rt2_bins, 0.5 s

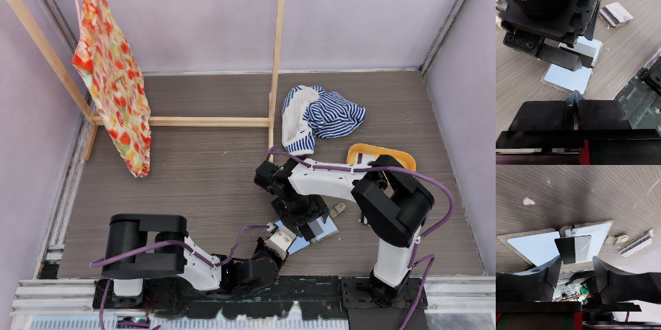R 174 -142 26, 9 -27 -96, 44 -86 28, 66. L 109 -68 19, 65 -63 -42, -68 -73 5, 0. Camera -172 0 960, 50 2 -87, 0 -100 -3

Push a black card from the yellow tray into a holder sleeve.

0 137 121 130 128 128 127 63 128 128 128 128 128 128 255
